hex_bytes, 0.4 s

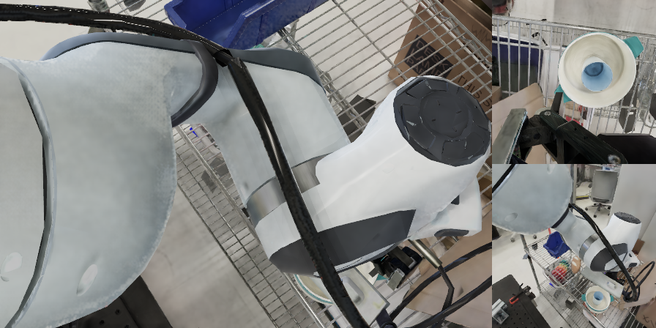R 129 667 159, -1 100 -1, -67 0 75, 88. Camera 825, 0 93 37, 100 0 0

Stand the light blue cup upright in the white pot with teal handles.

done
